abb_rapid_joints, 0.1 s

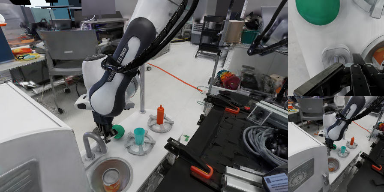R joints 0 76 10 -78 -20 152 -60, 651 110 75, -1 1 -100, -99 16 1, 1. Camera 240 375 568, 54 -66 -52, -77 -63 0
MoveAbsJ [-0.3,75.7,10.0,-78.1,-20.5,151.7,-60.3], vmax, fine, tool0;
g_MoveTo 0.7;

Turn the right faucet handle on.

MoveAbsJ [0.1,80.1,10.2,-70.9,-20.5,149.2,-62.5], vmax, fine, tool0;
g_MoveTo 0.4;
